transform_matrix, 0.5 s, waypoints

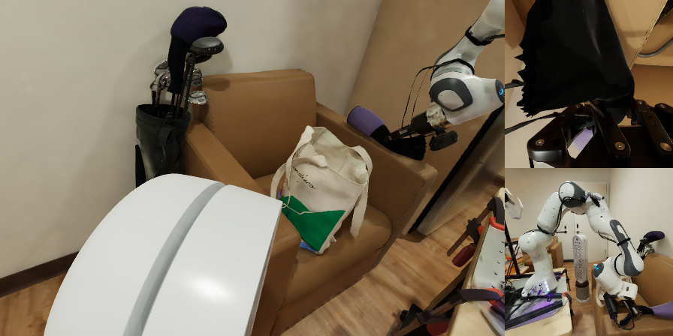R 486 -347 43, 61 -15 -77, 22 98 -1, 30. Camera 271 668 486, 54 -60 -59, -69 -71 9
matrix: -0.758 0.220 0.614 0.486 0.161 0.975 -0.150 -0.347 -0.632 -0.015 -0.775 0.043; gripper: 0.030

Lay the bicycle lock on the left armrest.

matrix: -0.760 0.220 0.612 0.484 0.161 0.975 -0.150 -0.346 -0.630 -0.016 -0.776 0.048; gripper: 0.060
